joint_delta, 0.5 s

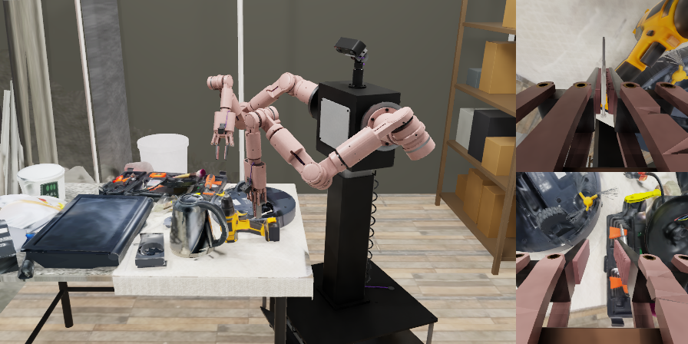R joints -65 51 114 -118 79 123 -17, 396 -324 177, 23 40 -89, 86 -52 -1, 30. L joints -145 -101 125 -81 -40 121 -84, 410 163 125, -7 -3 -100, 27 -96 1, 5. Camera 938 1615 838, -32 -88 -34, -94 34 0

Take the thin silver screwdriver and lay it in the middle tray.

R737692224487340559740501 L468391438500516552202496
